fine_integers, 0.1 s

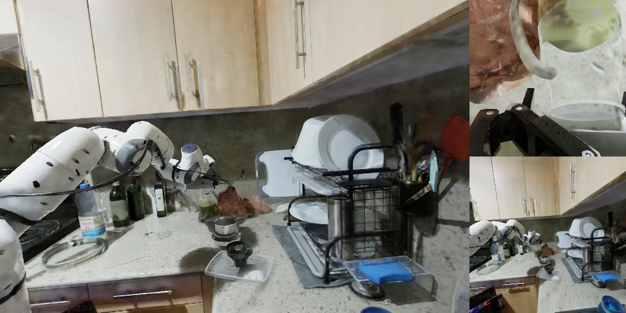R 811 380 174, 54 46 -71, -65 76 0, 87. Camera 83 -651 481, 68 73 -11, 72 -69 -7
81109,38013,17398,-8259,22379,3390,8715

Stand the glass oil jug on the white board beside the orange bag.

81042,38237,17821,-8253,22398,3357,8740
